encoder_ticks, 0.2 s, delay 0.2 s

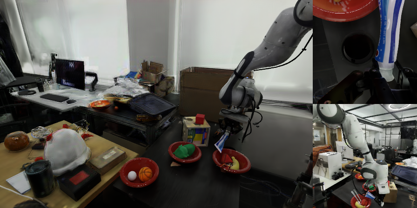R joints -16 53 -6 -108 35 163 26, 560 -235 90, 12 7 -99, 97 19 13, 27. Camera 247 611 586, 69 -63 -35, -67 -74 0
1868,2647,1982,823,2444,3905,2339,27

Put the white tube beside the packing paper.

1802,2756,1923,1041,2433,3772,2406,0
